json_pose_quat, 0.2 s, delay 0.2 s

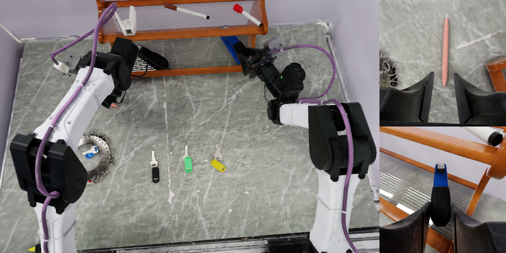R 612 -211 72, 87 48 6, 48 -88 9, 33. L 490 248 68, 26 66 -71, 92 -39 -1, 36. Camera 147 -5 748, 31 -1 -95, -7 -100 -1
{"right": {"position": [0.612, -0.211, 0.072], "rotation": [0.150, -0.657, -0.200, -0.712], "gripper": 0.033}, "left": {"position": [0.490, 0.248, 0.068], "rotation": [0.218, -0.771, -0.509, -0.315], "gripper": 0.036}}

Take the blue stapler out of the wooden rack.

{"right": {"position": [0.613, -0.212, 0.103], "rotation": [0.138, -0.637, -0.189, -0.735], "gripper": 0.000}, "left": {"position": [0.490, 0.248, 0.067]}}
